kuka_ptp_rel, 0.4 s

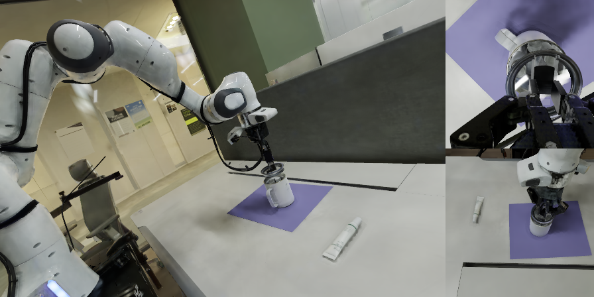R joints -12 43 7 -97 -6 141 34, 676 -75 148, 3 -1 -100, 61 79 1, 22. Camera 169 -671 429, 49 85 -19, 76 -53 -39

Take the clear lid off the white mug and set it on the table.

PTP_REL {A1 0.32, A2 0.04, A3 -0.31, A4 0.07, A5 0.25, A6 -0.07, A7 -0.18}
GRIP(0.2)
